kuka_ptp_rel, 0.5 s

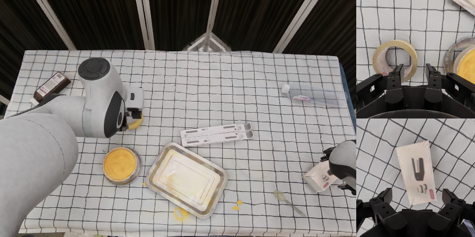R joints -28 4 -6 -146 3 150 -21, 376 -503 96, 0 3 -100, -88 -48 -2, 85. L joints -28 13 21 -134 -9 147 41, 513 192 96, 0 -1 -100, -100 -6 0, 38. Camera 241 0 858, 36 1 -93, 6 -100 1

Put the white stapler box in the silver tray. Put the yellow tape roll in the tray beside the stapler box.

R: PTP_REL {A1 0.11, A2 0.00, A3 -0.07, A4 0.08, A5 0.00, A6 -0.04, A7 0.07}
L: PTP_REL {A1 -0.03, A2 -0.12, A3 0.02, A4 -0.11, A5 0.05, A6 0.05, A7 -0.13}
L: GRIP(37.8)
